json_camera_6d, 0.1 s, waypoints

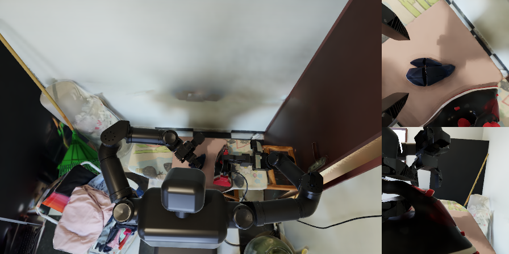R 189 182 1194, -99 -6 10, 6 43 90, 28. L 3 192 1214, 15 36 92, 72 60 -35, 94. Camera 1252, 1 -52 -86
{"right": {"position": [0.189, 0.182, 1.194], "rotation": [0.098, -0.901, 0.422, 0.063, 0.429, 0.901], "gripper": 0.028}, "left": {"position": [0.003, 0.192, 1.214], "rotation": [0.674, -0.719, 0.168, 0.723, 0.595, -0.352], "gripper": 0.094}}

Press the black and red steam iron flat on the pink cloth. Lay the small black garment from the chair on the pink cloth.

{"right": {"position": [0.176, 0.176, 1.204], "rotation": [0.107, -0.855, 0.507, 0.046, 0.514, 0.857], "gripper": 0.000}, "left": {"position": [-0.011, 0.192, 1.198], "rotation": [0.671, -0.724, 0.159, 0.724, 0.595, -0.349], "gripper": 0.094}}
